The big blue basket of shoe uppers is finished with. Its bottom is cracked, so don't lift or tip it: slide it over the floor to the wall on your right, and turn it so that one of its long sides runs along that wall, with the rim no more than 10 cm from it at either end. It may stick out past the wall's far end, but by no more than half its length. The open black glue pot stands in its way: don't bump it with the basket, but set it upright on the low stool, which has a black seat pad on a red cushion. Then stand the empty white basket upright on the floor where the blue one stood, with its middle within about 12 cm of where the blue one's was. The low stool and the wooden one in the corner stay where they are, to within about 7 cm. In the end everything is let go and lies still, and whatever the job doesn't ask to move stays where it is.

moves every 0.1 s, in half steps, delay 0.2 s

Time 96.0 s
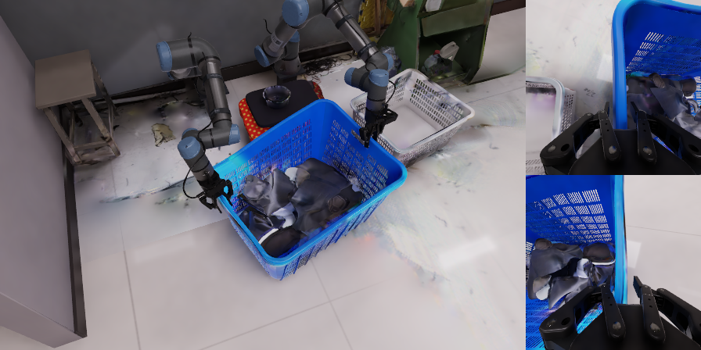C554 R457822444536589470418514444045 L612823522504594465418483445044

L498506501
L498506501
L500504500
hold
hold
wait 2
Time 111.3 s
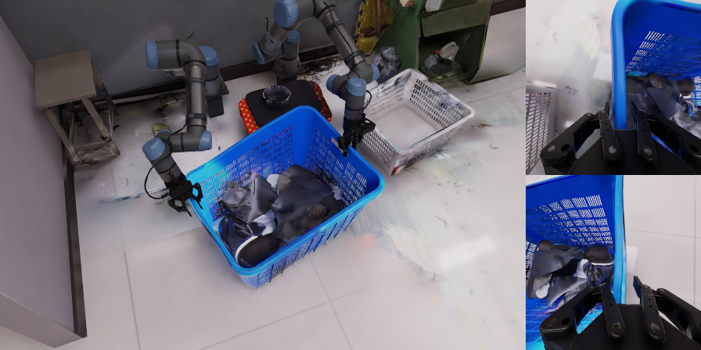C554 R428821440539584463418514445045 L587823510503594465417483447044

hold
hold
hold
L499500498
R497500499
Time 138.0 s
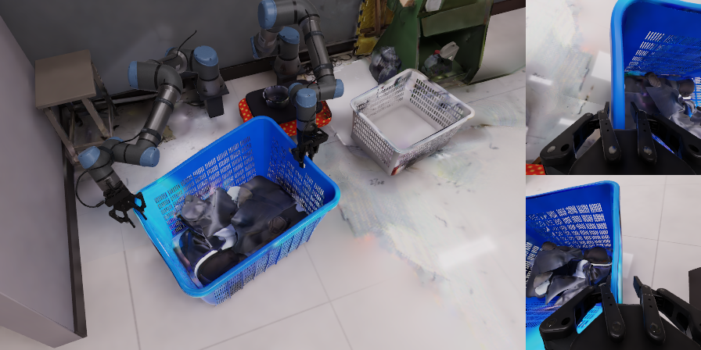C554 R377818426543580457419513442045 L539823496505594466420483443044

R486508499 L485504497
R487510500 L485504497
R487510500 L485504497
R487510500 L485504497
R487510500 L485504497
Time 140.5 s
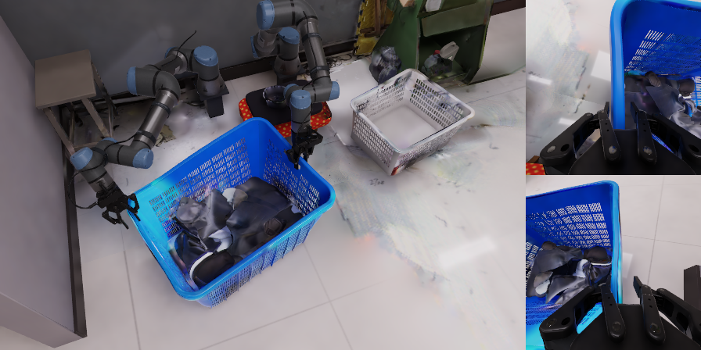C554 R371817425543580457419513443045 L534823495505594466420483443044

L508498503
hold
hold
R497490506500500500509 L498488505500500500505
R493482513500500500509 L497476508500500500505
R490474519499498498508 L498470513500500500505
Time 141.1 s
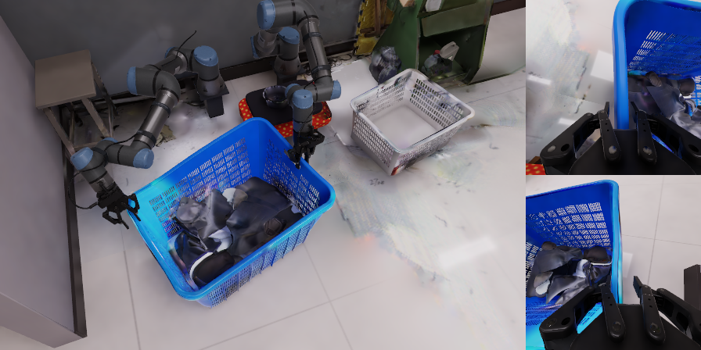C554 R372817425543580457419513443045 L536823495504594466420483443044

R488472520 L498470513
R488472520 L499470512
R489472517 L499470512
R489474517 L499470512
R489474517 L498470510
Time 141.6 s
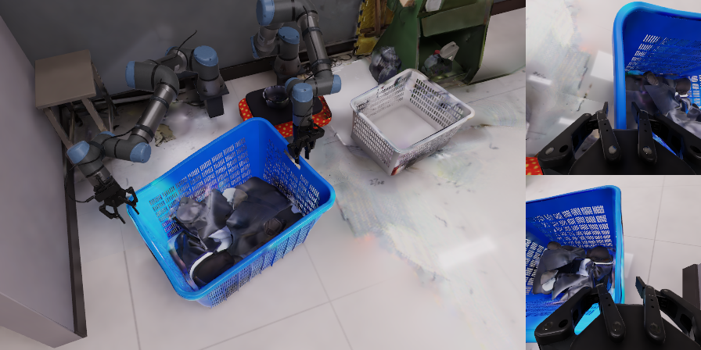C554 R370812428544579458420513442054 L535818497504594466420483443049

R489474517 L498470510
R489474517 L498470510
R489474517 L499468512
R488472520 L499468512
R488472520 L499468512
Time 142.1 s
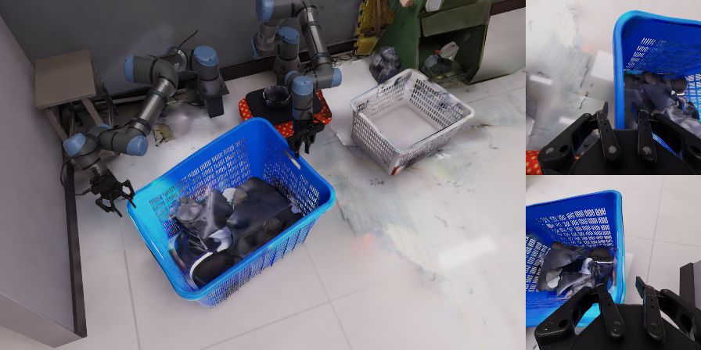C554 R368806432544579458420513442054 L535811500504594466420483443049

R489474517 L498468510
R492484511 L499478507
R496492505 L499486503
R496498502 L501494502
L499494503
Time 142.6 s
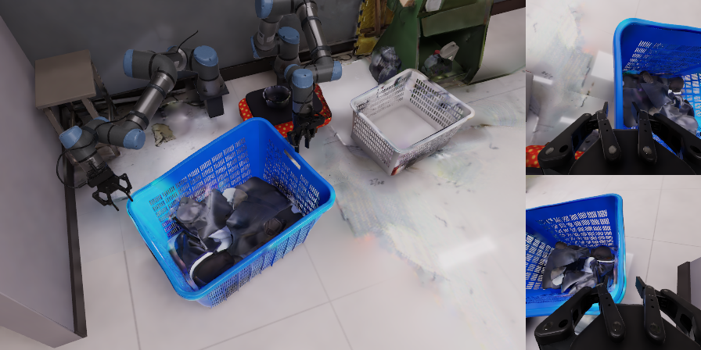C554 R366801436544579458420513442054 L534805502504594466420483443049

L499494503
L499494503
hold
hold
hold
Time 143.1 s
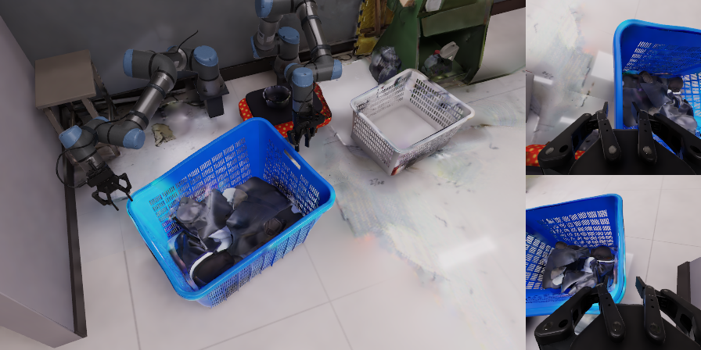C554 R366801436544579458420513442054 L534804503504594466420483443049

hold
L517504502
L567518512498500496500
L637540532495500494500
L700558558493502490500
L740572591491504487500
L759578624491504482500
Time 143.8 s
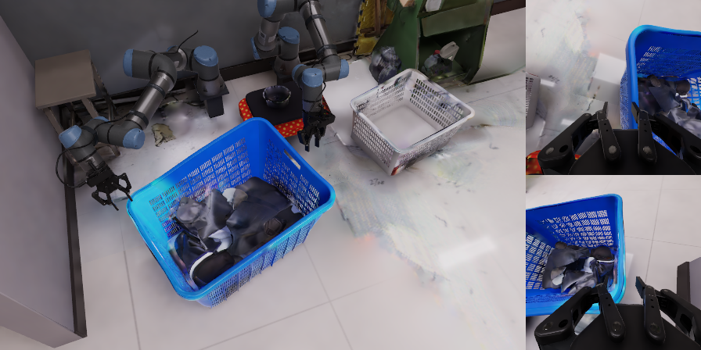C554 R366801436544579458420513442054 L545806505506593464419484443049

L760582659492504480500
L740578681493502479500
L710572697495502478500
L669560693497502477500
L625548674498502479500
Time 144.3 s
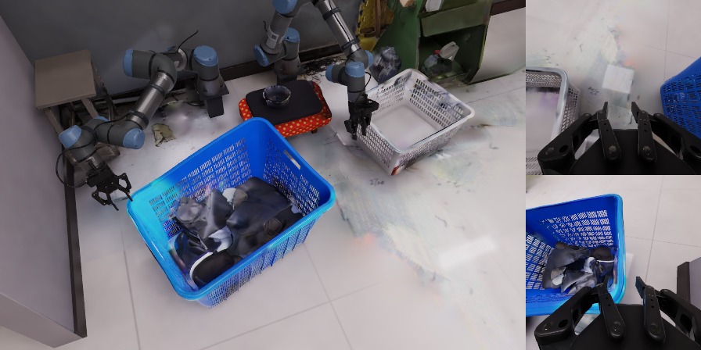C554 R366801436544579458420513442054 L607825539519589457416492447049

L585536641501502484500
L548522588502500490500
L520508537
L505502509
hold
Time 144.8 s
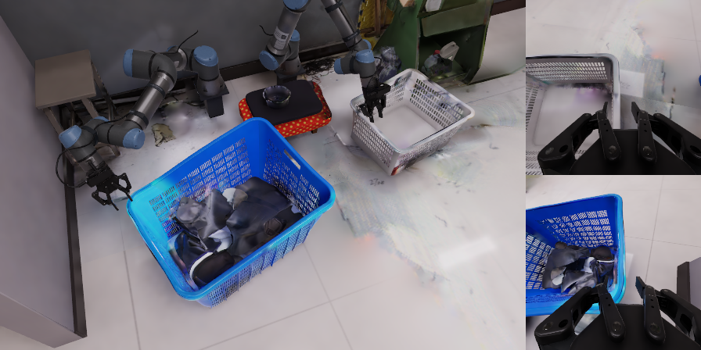C554 R366801436544579457420513442054 L630834571530585457415503448049

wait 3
R517500498501500502500
R560504493506500503500
R625510489515500503500
R692516492523498506500
R745520502528498510500
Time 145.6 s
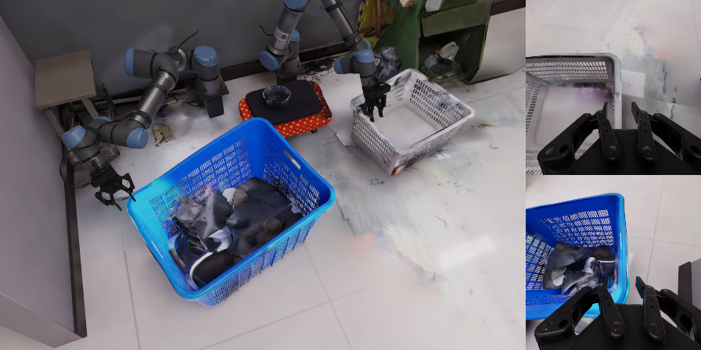C554 R372801435543581459419513442054 L630834571530585457415503448049

R787520521531498515500
R814518543531498520500
R705512537519500515500
R712510556516500518500
R740510582517500525500
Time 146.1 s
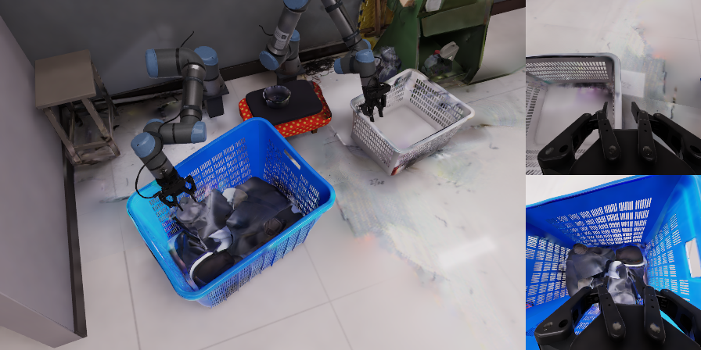C554 R430805439534592479418517445054 L630834571530585457415503448049

R713506574515498519500
R698504588511498521500
R714502616509498525500
R687502603506498524500
R662498607500498522500
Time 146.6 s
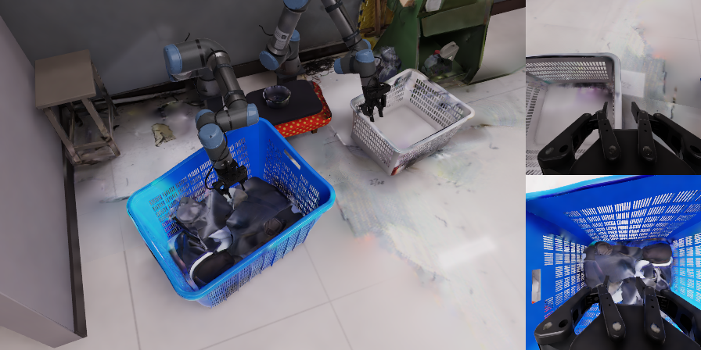C554 R476807456519598489416510446054 L630834571530585457415503448049

R666496623500498525500
R710490668496496531500
R667488650493498526500
R630490631491496521500
R595490599491498514500
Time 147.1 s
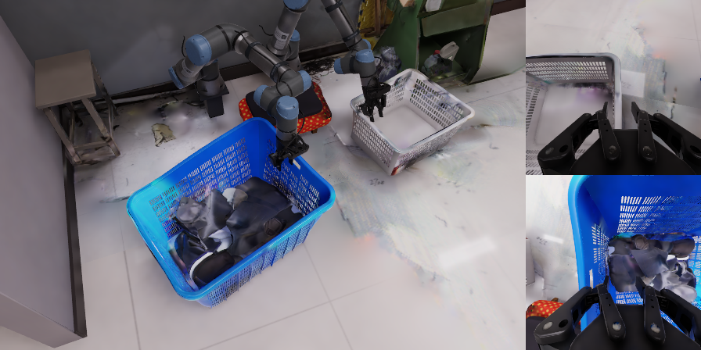C554 R519806486498599489417492444054 L630834571530585457415503448049

R556494563493498508500
R523498526
R505500506
hold
hold
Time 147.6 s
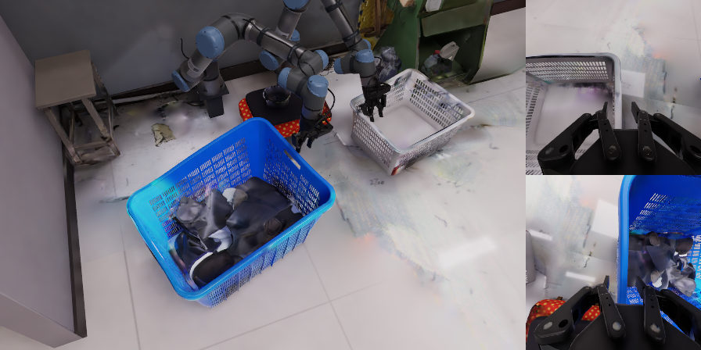C554 R535804503490598484419483444054 L630834571530585457415503448049

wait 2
R500514500
R496526497
R495536496
R493536495
R493538495
R493538495
R495534494
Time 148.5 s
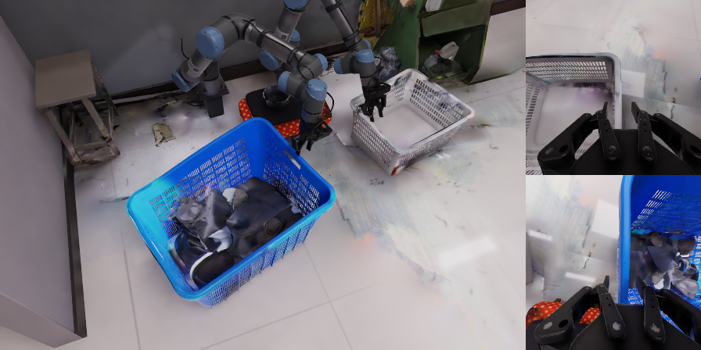C554 R535809502490598484419483444054 L630834571530585457415503448049

R493532495
R494524497
R495522498
R496522497501502502500
R495524496
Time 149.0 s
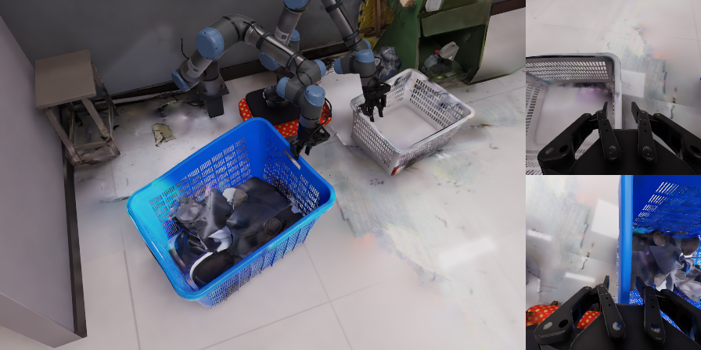C554 R534815501490598484419483444054 L630834571530585457415503448049

R495522496
R495520496
R495520498
R495518498
R496516497
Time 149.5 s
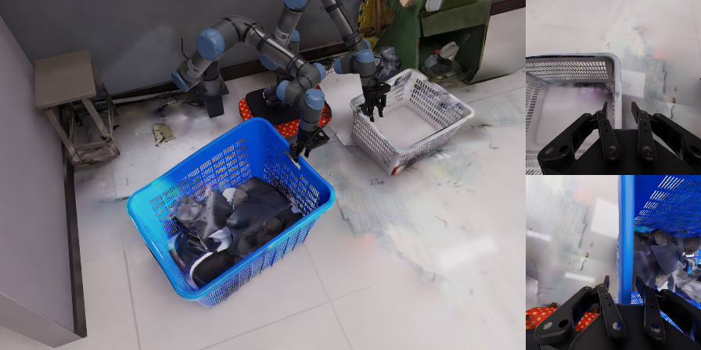C554 R534818501490598484419482445054 L630834571530585457415503448049

R496516497
R496516497
R495514498
R496514497
R497512499
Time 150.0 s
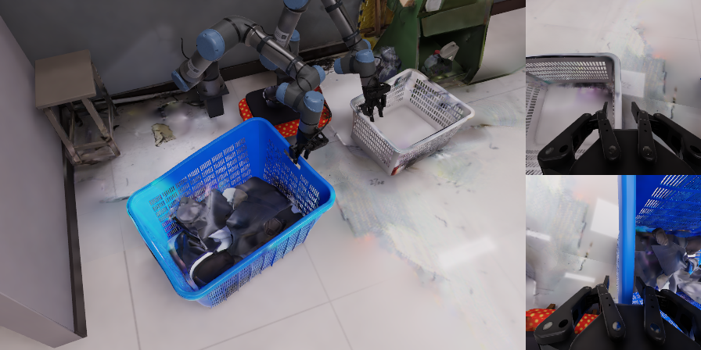C554 R533821500490598484419482445054 L630834571530585457415503448049

R497512499
R497512499
R496512497
R496512497
R495510498
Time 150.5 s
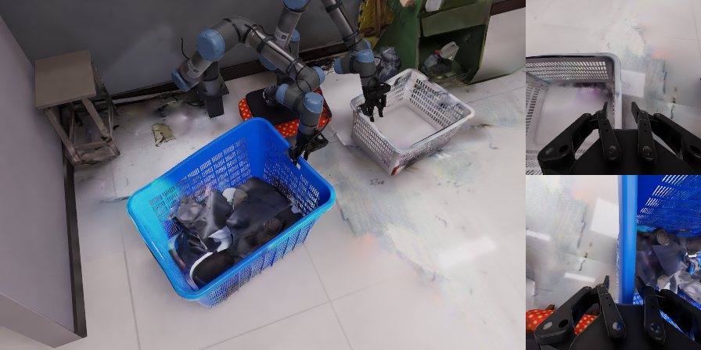C554 R533822500490598484419482445054 L630834571530585457415503448049

R497510499
R497510499
R497510499
R497510499
R497510499
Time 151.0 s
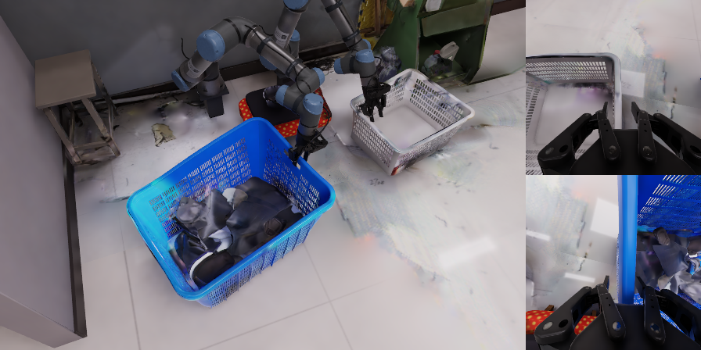C554 R533823500490598484419482445054 L630834571530585457415503448049

R497510499
R497510499
R497508499500500500460
R497506499500500500460
R497506499500500500460
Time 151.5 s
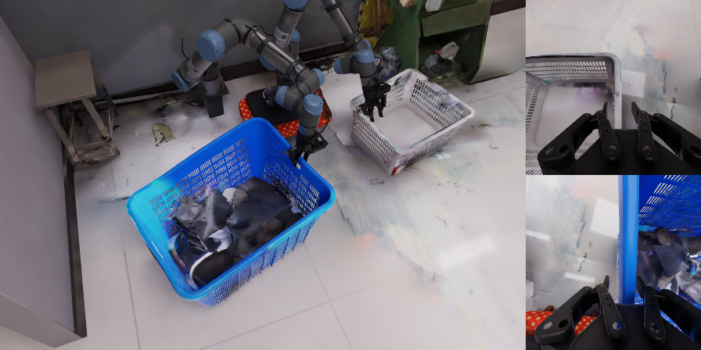C554 R533824500490598484419482445054 L630834571530585457415503448049

R497502499500502500465
R500502500502500499475
R500502500502500499475
R500502500501500502475
hold
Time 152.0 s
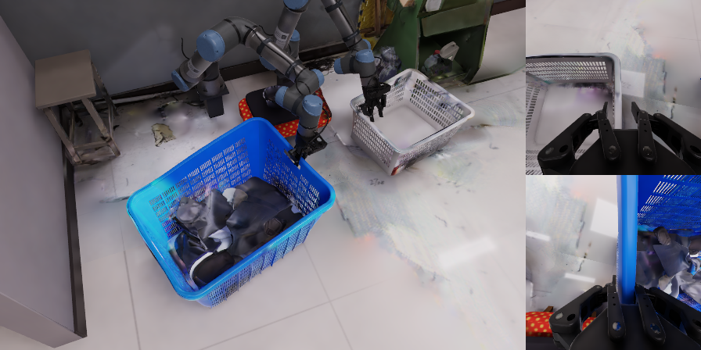C554 R532825500490598484418483445026 L630834571530585457415503448049

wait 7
R499498498
R496494497
R495492496
R494488497
R492484493
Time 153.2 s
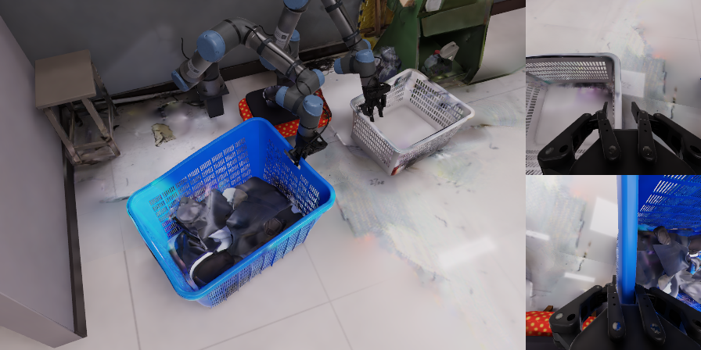C554 R532825500489598485419482445026 L630834571530585457415503448049

R490482494
R490482494
R489486497
R487488500499498498490
R486490503
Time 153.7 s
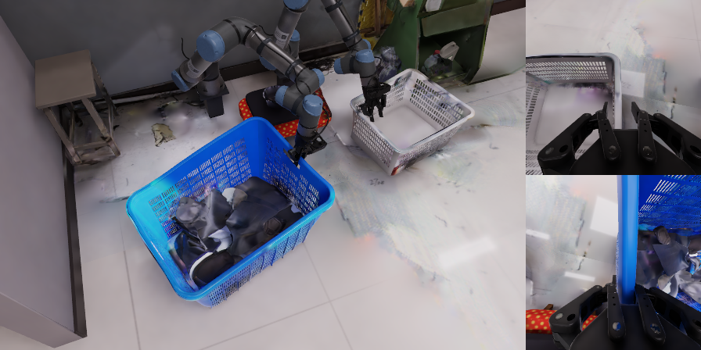C554 R532824500489598485419482444026 L630834571530585457415503448049

R484490504
R484490504
R483488502497498499490
R483488502
R483488502
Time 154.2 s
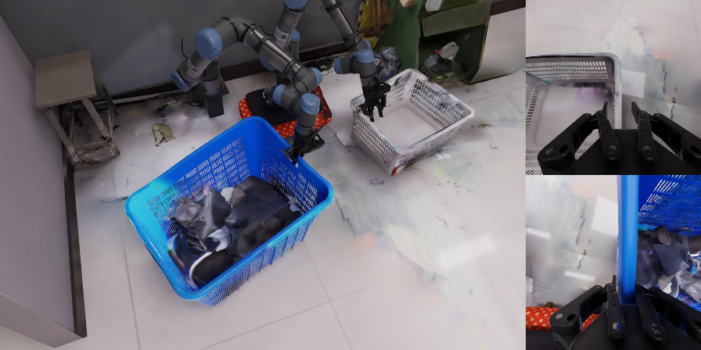C554 R530824501490598485419483443026 L630834571530585457415503448049

R482490505498498501490
R481490503
R481490503
R483490502498498501490
R484490504
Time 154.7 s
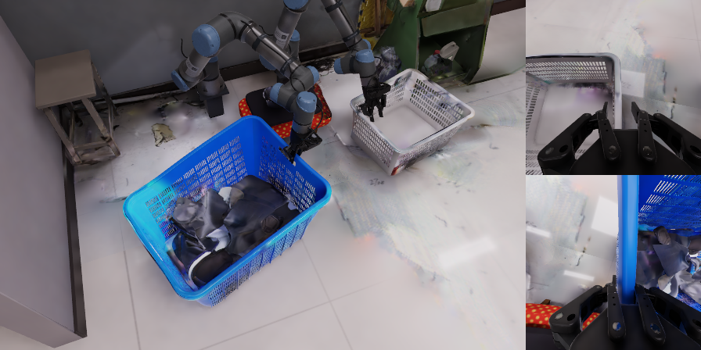C554 R527823503490598485421483442026 L630834571530585457415503448049

R483490502499498498490
R482490505499498498490
R482490505
R481490503
R483490502498498501490
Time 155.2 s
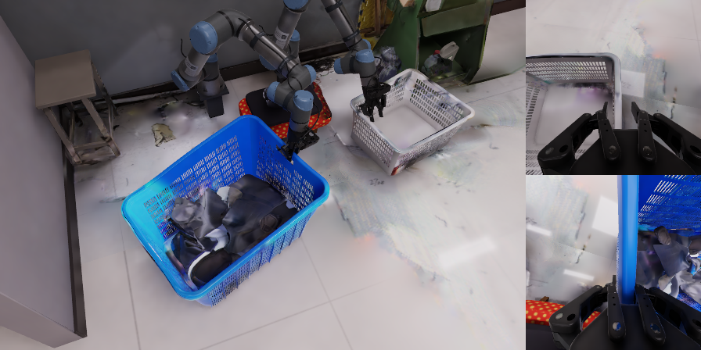C554 R524823505491598485422483440026 L630834571530585457415503448049

R483490502
R483490502
R483490502497498499490
R483490502
R481490503
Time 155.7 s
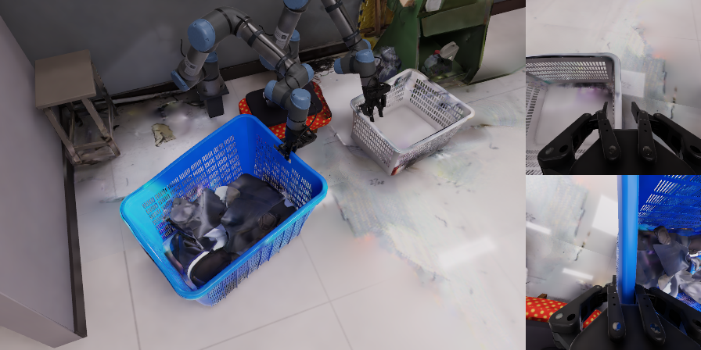C554 R522823507490598485423483439026 L630834571530585457415503448049

R481490503498498501490
R481490503
R483490502
R483490502497498499490
R483490502
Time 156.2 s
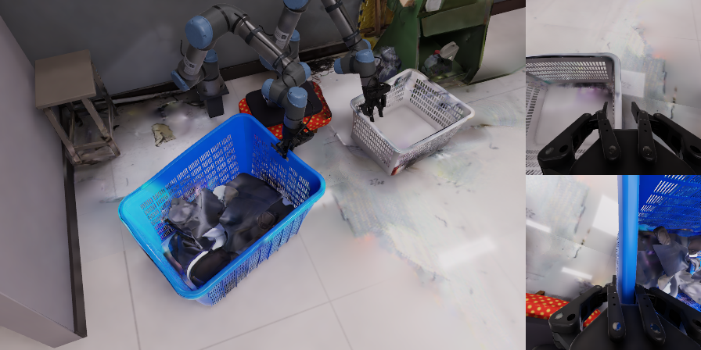C554 R519823509491598484424483437026 L630834571530585457415503448049

R482490500
R482492500500498500490
R480492501
R481492503
R481492503497498499490
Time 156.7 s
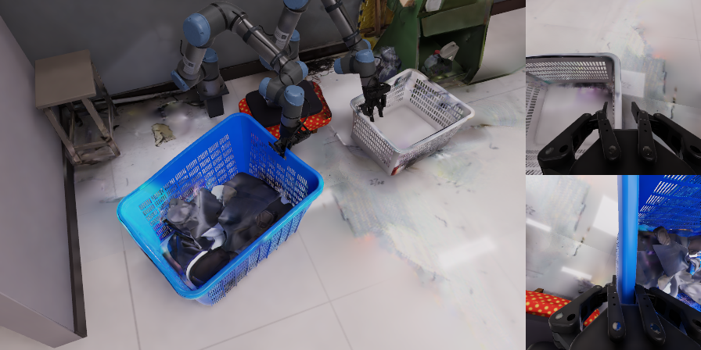C554 R517823511491598484425483436026 L630834571530585457415503448049

R480490501
R480490501
R482490500498498501490
R482492500
R482492500
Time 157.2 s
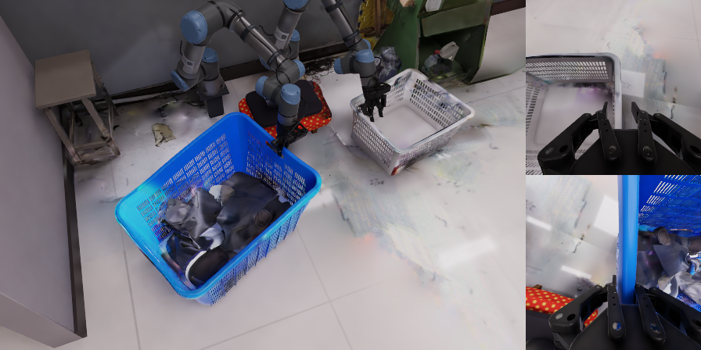C554 R514823513492598484427483434026 L630834571530585457415503448049

R480492501
R480490501497498499490
R480490501
R480490501
R483492502498498501490
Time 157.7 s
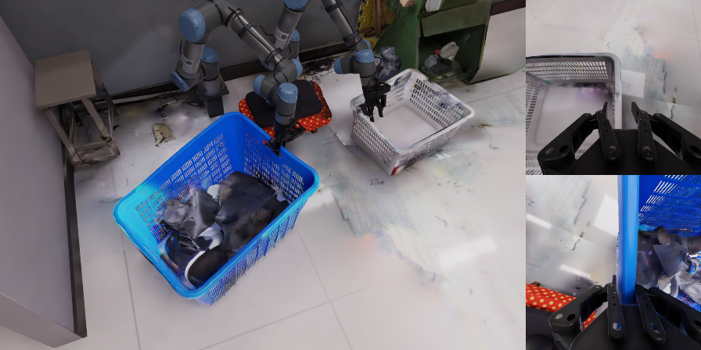C554 R511823514492598484428483433026 L630834571530585457415503448049

R483492502
R482492500
R482492500499498498490
R480490501
R480492501
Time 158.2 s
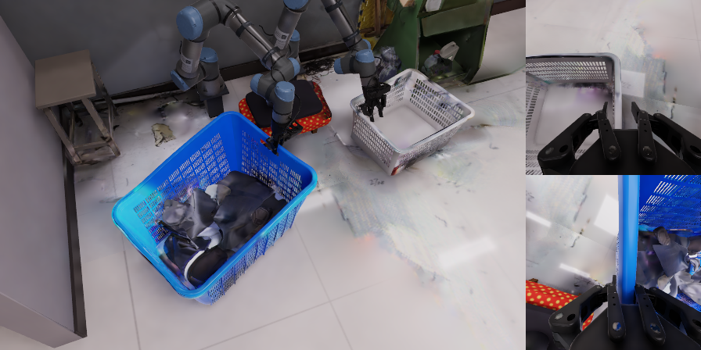C554 R509823516492598484429483431026 L630834571530585457415503448049

R481492503498498501490
R482492500
R482490500
R482490500497498499490
R480492501
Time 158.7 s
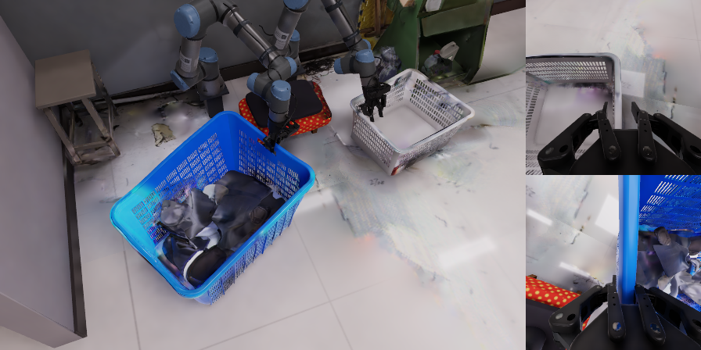C554 R506823517493598484431483430026 L630834571530585457415503448049

R482492500
R482492500498498501490
R482492500
R482492500
R486492499
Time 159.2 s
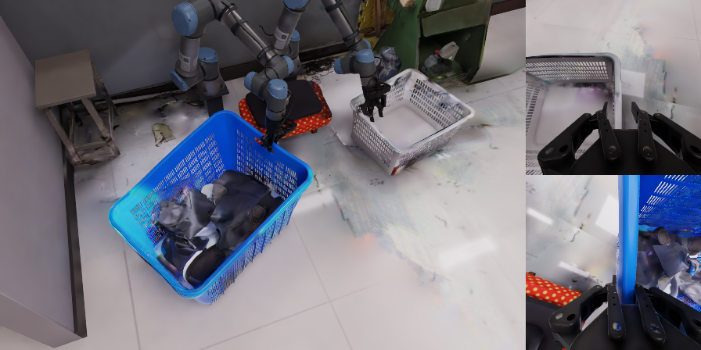C554 R503823519493598483432483428026 L630834571530585457415503448049

R487492498
R487492498497498499490
R486492499
R487492498
R489492497
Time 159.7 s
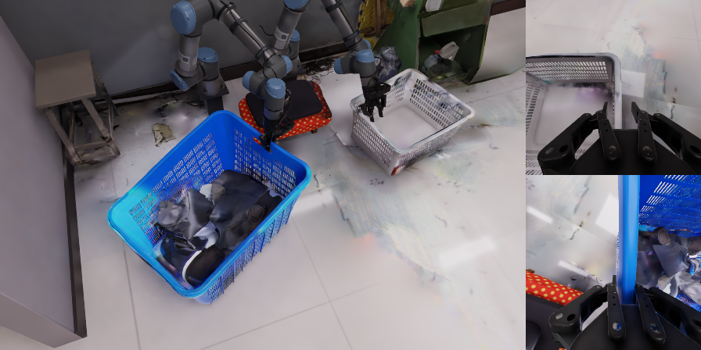C554 R501823520493598483433483428026 L630834571530585457415503448049

R491492496
R489492497
R489492497
R489492497498500501490
R489492497
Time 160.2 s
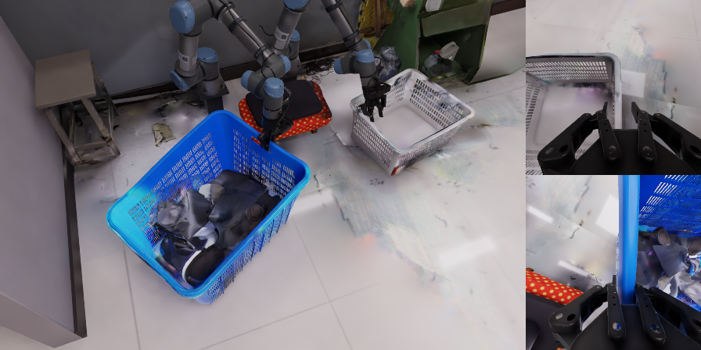C554 R500823520494598483433483427026 L630834571530585457415503448049

R489492497
R489492497498498501490
R489492497
R489492497
R489492497
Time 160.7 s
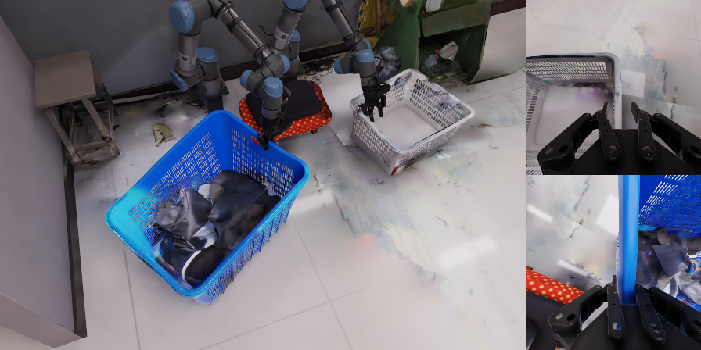C554 R499822521493598483434483427026 L630834571530585457415503448049

R491492496
R489492497
R491492496
R491492496
R494492497
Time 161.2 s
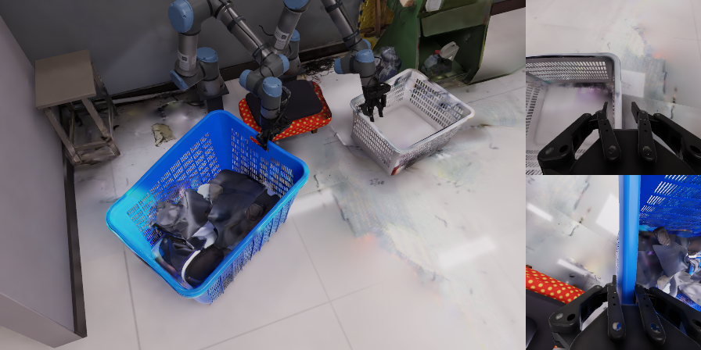C554 R498822521493598483435483426026 L630834571530585457415503448049

R495492496
R495492496
R495492494
R495492494
R496492493
R496492493
R495492494
R495492496
R495492496
R495492496
R496492493
R495494496
R495494496
R492494497
R490494498497500499490
R487494500
R487494500499498498490
R483494502
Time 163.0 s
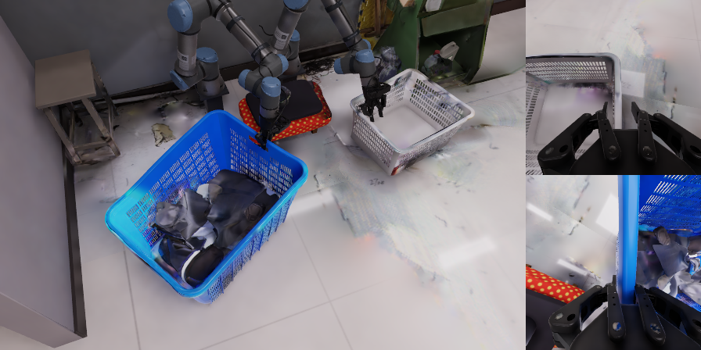C554 R497823522493598483435483426026 L630834571530585457415503448049

R483494502498498501490
R480492501
R481490499497498499490
R480492501
R480492501497498499490
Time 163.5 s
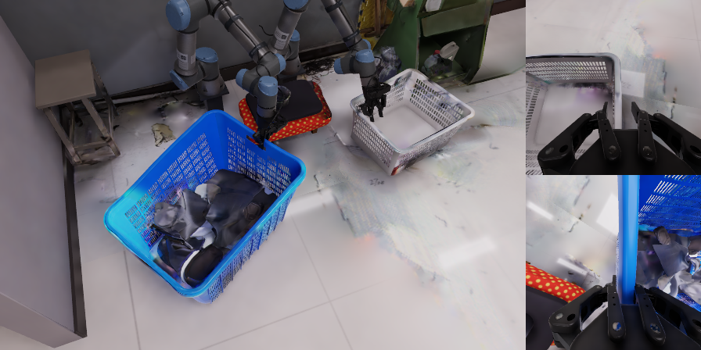C554 R494823524494598483436483425026 L630834571530585457415503448049

R480494501
R482492500498498501490
R482492500
R480492501498498501490
R480494501497498499490
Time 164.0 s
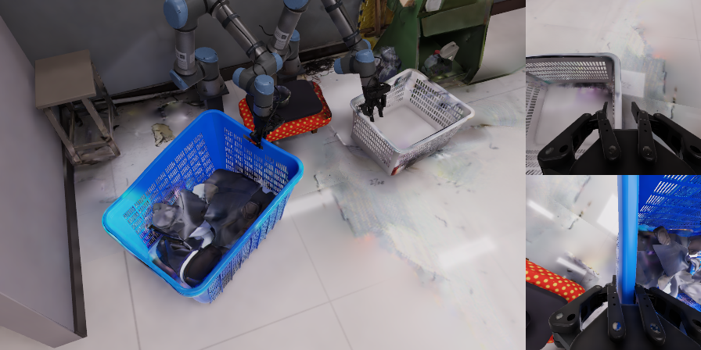C554 R491823525494598483437483424026 L630834571530585457415503448049

R480492501
R480492501497498499490
R480492501
R482492500498496501490
R481492499
